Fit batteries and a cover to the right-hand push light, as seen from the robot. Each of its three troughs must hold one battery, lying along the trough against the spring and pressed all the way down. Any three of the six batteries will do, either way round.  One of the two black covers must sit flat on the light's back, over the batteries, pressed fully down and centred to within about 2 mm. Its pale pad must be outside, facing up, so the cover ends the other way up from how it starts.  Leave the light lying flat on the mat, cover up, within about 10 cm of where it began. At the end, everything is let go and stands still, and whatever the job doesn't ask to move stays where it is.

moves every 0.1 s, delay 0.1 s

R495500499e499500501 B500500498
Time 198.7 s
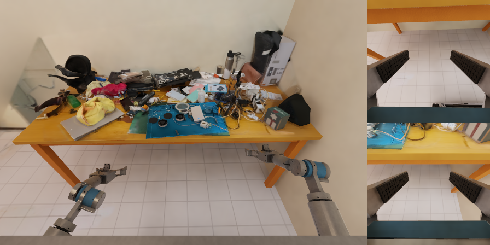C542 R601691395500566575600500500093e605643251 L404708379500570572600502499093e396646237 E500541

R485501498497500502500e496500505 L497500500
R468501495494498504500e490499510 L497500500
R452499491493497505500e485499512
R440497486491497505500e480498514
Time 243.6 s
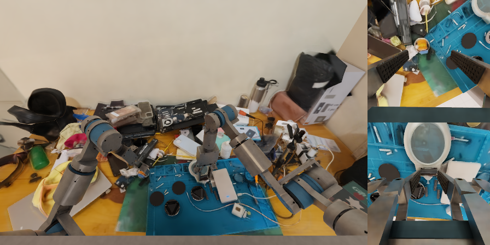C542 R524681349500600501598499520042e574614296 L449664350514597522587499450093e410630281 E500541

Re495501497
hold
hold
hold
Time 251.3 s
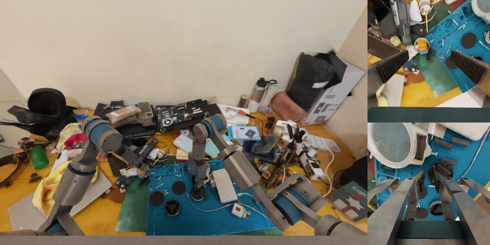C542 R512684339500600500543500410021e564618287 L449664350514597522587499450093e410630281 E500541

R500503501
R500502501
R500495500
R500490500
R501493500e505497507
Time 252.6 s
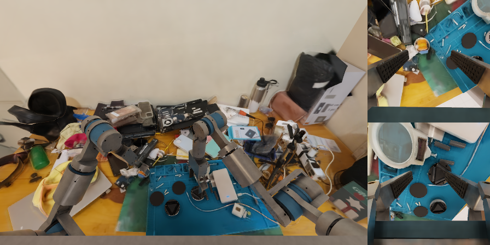C542 R513682339500600500543500410077e566617290 L449664350514597522587499450093e410630281 E500541

R502497499500499501500e503500501
R508487496500495502500e512502504
R517477492500489503500e523503507
R526470487500484503500e532503509
R536466479500480502500e539503509
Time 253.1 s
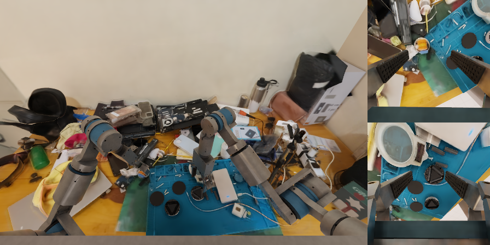C542 R518674337496600500553502415077e573618291 L449664350514597522587499450093e410630281 E500541

R543468472500477501500e542503507
R548474469501476499500e542502504
R548479469502478496500e538501503
R541486474501482496500e529500502
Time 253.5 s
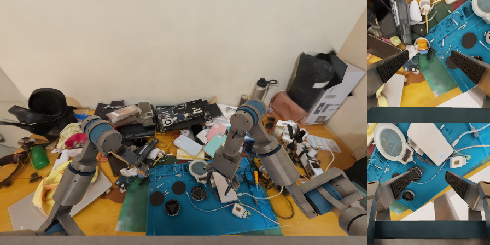C542 R536661325497600500579503439077e589619294 L449664350514597522587499450093e410630281 E500541

R526493484500489497500e518500500
R511498494500497498500e507500500
R502500499
hold
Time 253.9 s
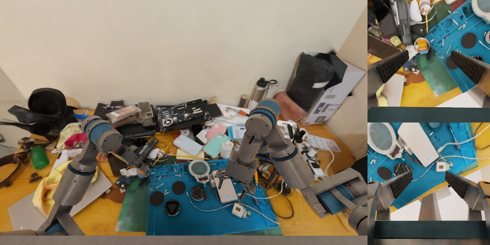C542 R545658319500600500587500450077e596619294 L449664350514597522587499450093e410630281 E500541

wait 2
L503500500500502500500e500500500
L509502501500507501500e502498502
L517504501500513502500e505497505
L525506500500519503500e507495508
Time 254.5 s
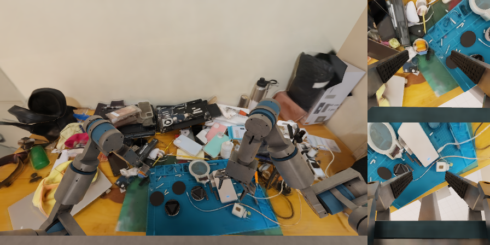C542 R545658319500600500587500450077e596619294 L450665350514597521584500446093e410630282 E500541

L532508499500524504500e509493510
L536509497500528505500e511491512
L537510496499531506500e512489514
L538512495499533506500e513487515
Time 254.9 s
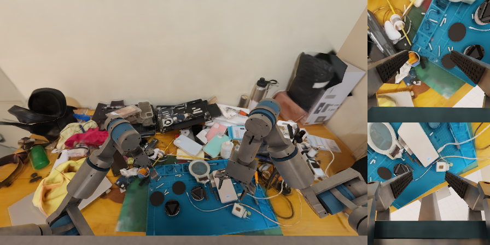C542 R545658319500600500587500450077e596619294 L463668349515598516560504420093e414627285 E500541

L539512493500534505500e513487514
L535514491499534506500e513487513
L532514490499534506500e515485514
L528513491499533505500e514485512
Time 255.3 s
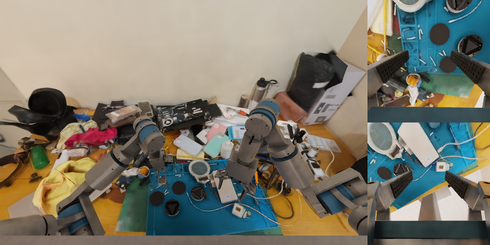C542 R545658319500600500587500450077e596619294 L480675345511599507504507400093e420620292 E500541

L523513491499531505500e514485512
L519512492499528505500e513486511
L515512494499525505500e512486509
L511510495499521504500e510488508
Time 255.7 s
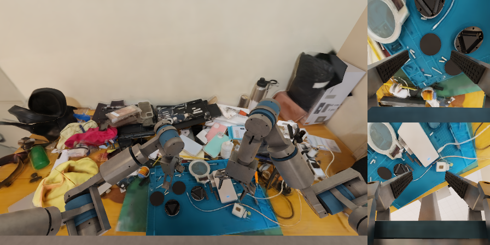C542 R545658319500600500587500450077e596619294 L490681342506600502458504409093e425615297 E500541

L507508496499518503500e508490506
L504505497499512503500e506493504
L503503499499507502500e505495503
Le501499501
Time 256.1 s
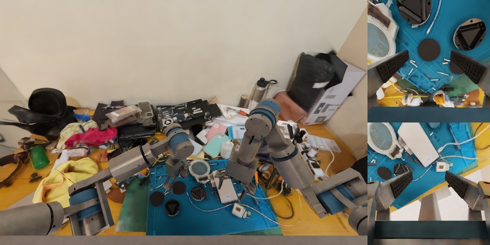C542 R545658319500600500587500450077e596619294 L492684340501600500438500421093e429611299 E500541

hold
hold
hold
hold
L500505500501500500483
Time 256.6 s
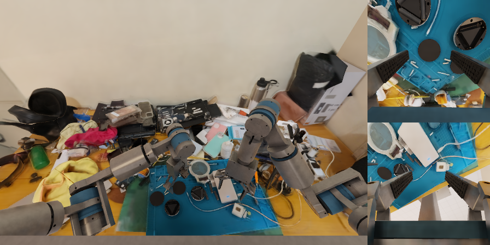C542 R545658319500600500587500450077e596619294 L493684340501600499437500422093e429611299 E500541

L500511501501499499483
L500513501500499500489
L499511500
L499510500
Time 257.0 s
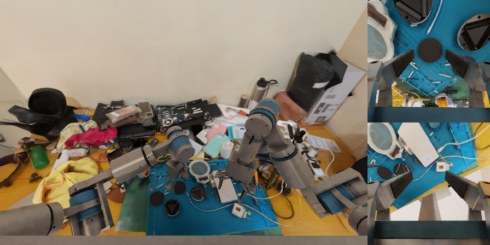C542 R545658319500600500587500450077e596619294 L493687341501600500438501422075e429611299 E500541

L500510500
L500506500
L500504500
L500504500
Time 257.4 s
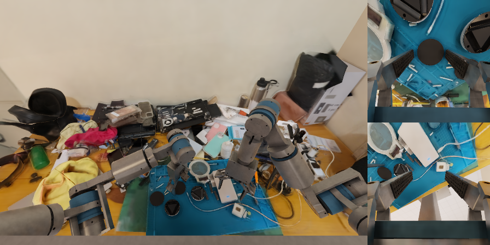C542 R545658319500600500587500450077e596619294 L493691341501600500438501422075e429612298 E500541

L500503500500501500486
L500501500500501500486
L500500500500500500490
L498502500500500500495
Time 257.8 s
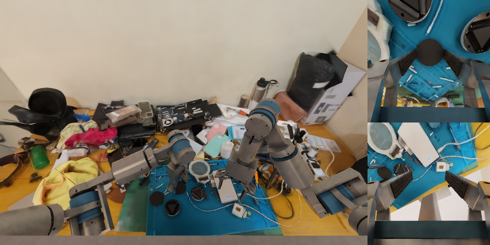C542 R545658319500600500587500450077e596619294 L493691340501600500437501422065e429612298 E500541

L500500500500500500495
L500500500500500500495
L500494500500500500505
L500488500
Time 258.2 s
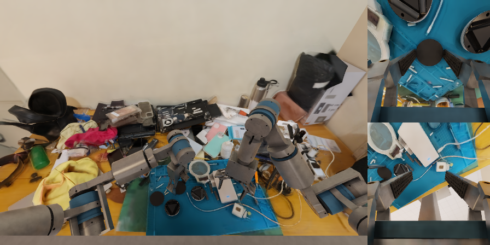C542 R545658319500600500587500450077e596619294 L493691340501600500437501422065e429612298 E500541

L500486500
L500486501
L500488500
L500494500
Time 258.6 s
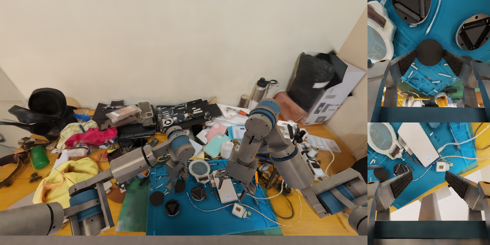C542 R545658319500600500587500450077e596619294 L492686340501600500437500422065e429611299 E500541

hold
hold
hold
R496499500503497505500 L503495497500500493500
R492498500506494509500 L505490494500500487500
